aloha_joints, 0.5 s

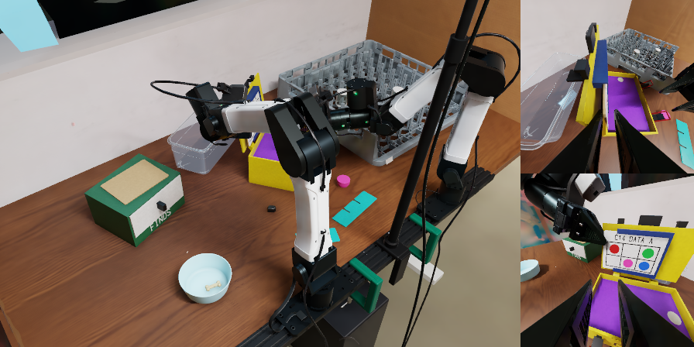R joints 30 88 33 46 -20 -4, 350 6 192, 65 74 -17, 75 -66 1, 30. L joints -1 100 72 -21 52 29, 430 111 207, 41 -78 -47, -83 -53 16, 14. Camera -356 698 881, 58 -48 -66, -63 -77 0
[-0.026, 1.738, 1.260, -0.361, 0.903, 0.501, 0.15, 0.525, 1.536, 0.569, 0.796, -0.352, -0.071, 0.31]

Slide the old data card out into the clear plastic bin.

[-0.038, 1.750, 1.252, -0.346, 0.862, 0.472, 0.00, 0.525, 1.536, 0.569, 0.796, -0.352, -0.072, 0.31]
